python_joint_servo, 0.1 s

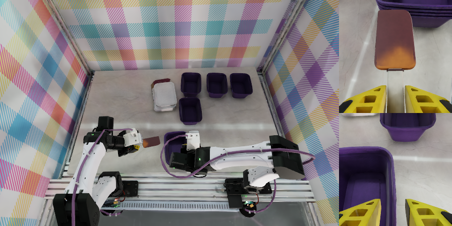R joints 81 85 54 -45 45 73, 161 -43 123, 72 5 -69, 6 -100 -1, 25. L joints 0 53 37 -57 37 74, 175 205 122, 22 -60 -77, -97 -21 -11, 16. Camera -159 26 947, 52 2 -85, -1 -100 -4
right.servo_j([1.421, 1.486, 0.937, -0.783, 0.782, 1.266])
right.gripper.move(0.025)
left.servo_j([0.001, 0.929, 0.639, -0.989, 0.646, 1.300])
left.gripper.move(0.016)

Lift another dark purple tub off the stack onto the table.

right.servo_j([1.414, 1.526, 0.875, -0.681, 0.773, 1.260])
right.gripper.move(0.024)
left.servo_j([-0.011, 0.960, 0.637, -0.983, 0.642, 1.284])
left.gripper.move(0.000)
